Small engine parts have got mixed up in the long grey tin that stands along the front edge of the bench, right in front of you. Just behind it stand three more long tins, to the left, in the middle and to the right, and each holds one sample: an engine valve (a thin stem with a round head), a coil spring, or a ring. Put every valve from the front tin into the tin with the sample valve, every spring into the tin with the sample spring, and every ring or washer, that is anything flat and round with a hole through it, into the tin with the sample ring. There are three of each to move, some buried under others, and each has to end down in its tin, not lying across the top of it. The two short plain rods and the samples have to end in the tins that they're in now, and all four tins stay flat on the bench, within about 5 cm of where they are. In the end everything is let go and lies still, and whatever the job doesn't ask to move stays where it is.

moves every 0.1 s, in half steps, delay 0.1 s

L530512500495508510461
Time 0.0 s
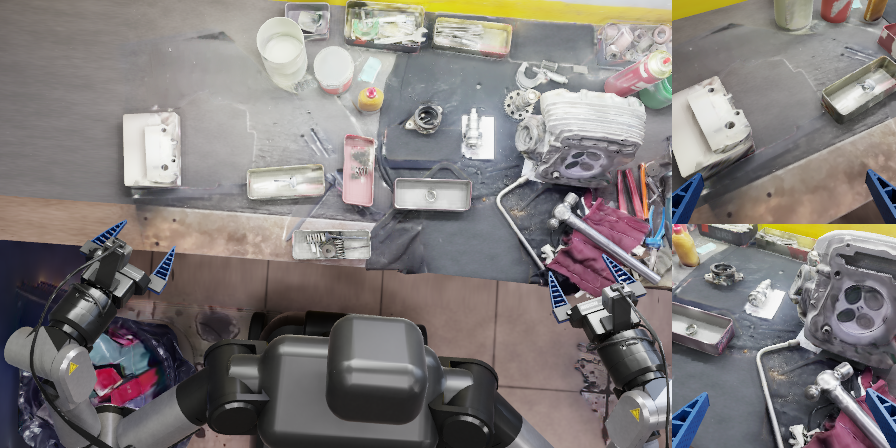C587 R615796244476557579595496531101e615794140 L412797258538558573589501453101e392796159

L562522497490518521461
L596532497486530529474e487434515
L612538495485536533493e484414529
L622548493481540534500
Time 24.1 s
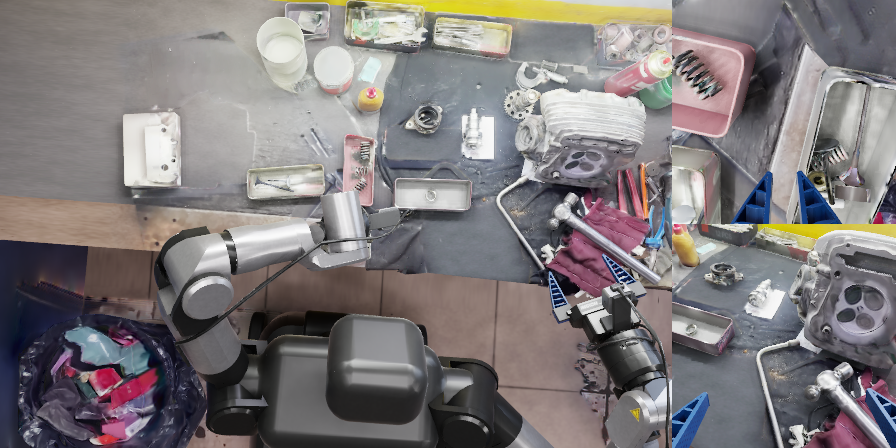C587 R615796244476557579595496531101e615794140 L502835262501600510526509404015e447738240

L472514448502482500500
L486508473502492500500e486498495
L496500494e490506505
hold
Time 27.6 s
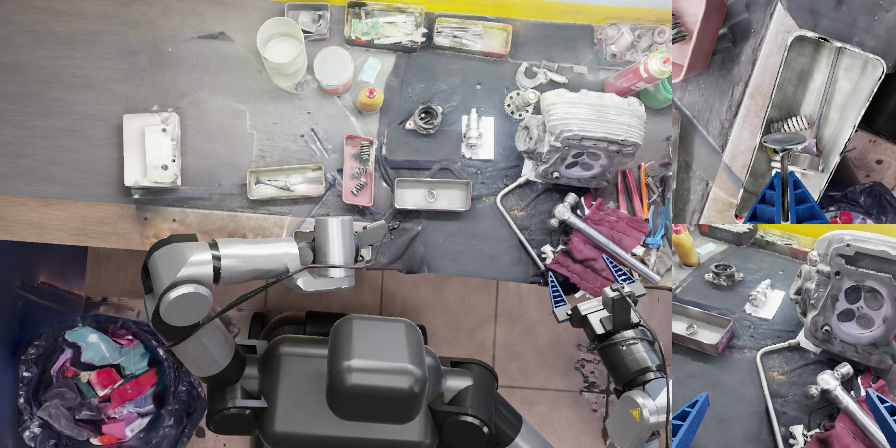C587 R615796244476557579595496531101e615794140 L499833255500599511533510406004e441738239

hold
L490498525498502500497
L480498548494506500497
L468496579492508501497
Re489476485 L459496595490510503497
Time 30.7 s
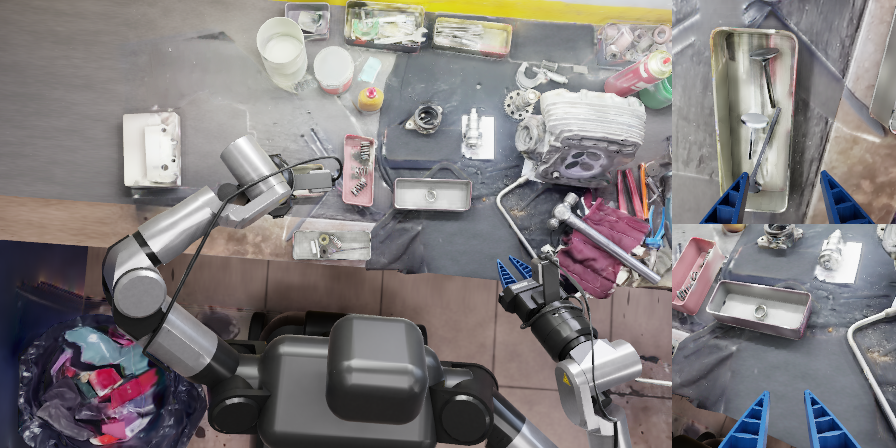C587 R577809246466574558594521528022e618772148 L466827279513599504511503401044e414750232

R374548506469496508500e554460632 L383476441510508475500
R374548504469496508500e551472665 L383478441510506475500
R370542504473494510500 L385478441512506477500
R370544504473496510500 L387478443512506477500
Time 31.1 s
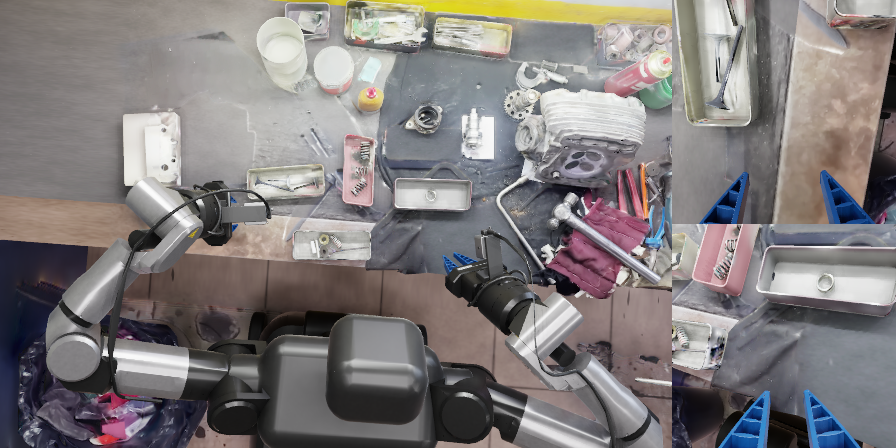C587 R555818248460582542592534521022e625764172 L445823268528596509505508400044e393759210

R370546502471496508500 L410480455511504481500
R374544500467490513500 L429482465509502485500
R424526502482498505500 L462488481505502492500
R434524505482504501500e405376545 L488496495
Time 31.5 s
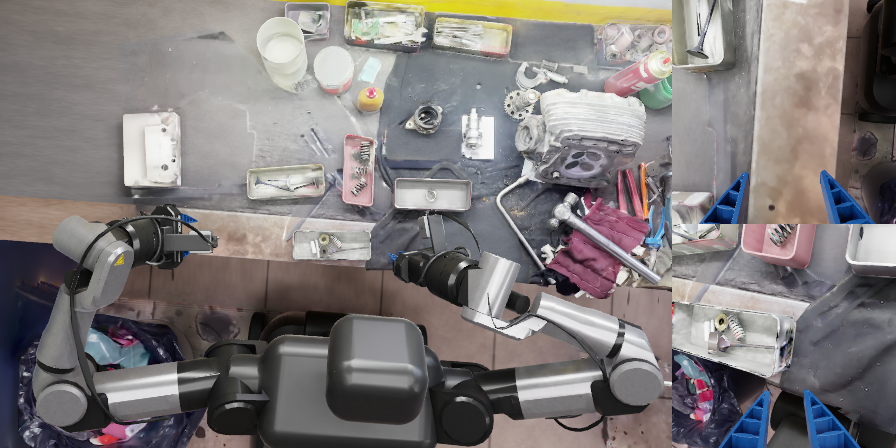C587 R530826248452585521587546516022e620758205 L428820259539591514503514401044e386772191

R409528511474506504500e379384574 L502498500e504482494
R395538520472508502500e361408595 Le506480494
R405538521480504500500
R424526506482500501500
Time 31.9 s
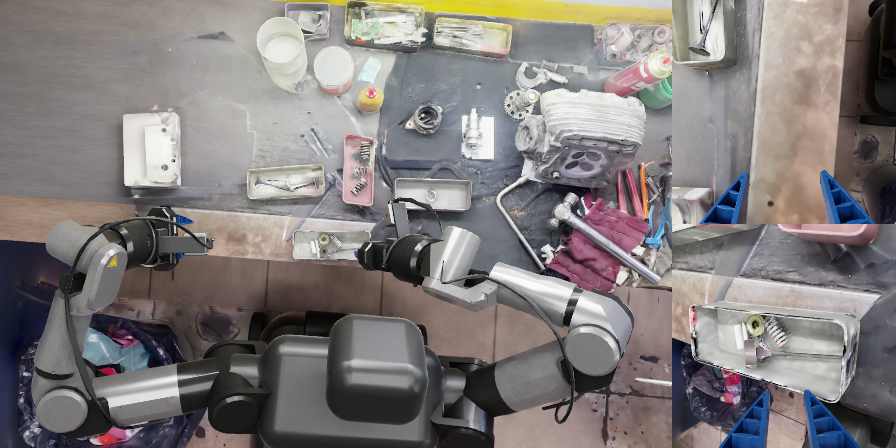C587 R509833250448585507586552504022e600742221 L427820259540591514503514401044e386771189

R442520502482500503500
R470510502490500503500e466500523
R490506501e482492503 Le504488498
R502500504 Le504488498
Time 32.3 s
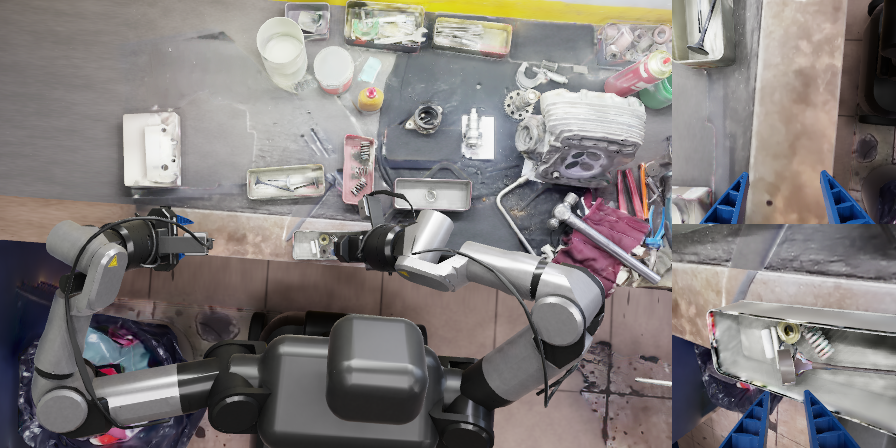C587 R501836250447585500585553500022e591742229 L427820259540591515503515401044e386771189

hold
hold
hold
hold
hold
